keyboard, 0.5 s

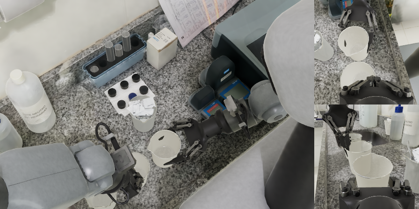R 15 970 395, -86 44 -28, -31 0 95, 72. L -38 943 309, 33 91 26, 47 8 -88, 4. Camera 1016, 0 87 49, 100 0 0

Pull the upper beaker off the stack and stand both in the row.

R> z18 L> d1 r1 z20
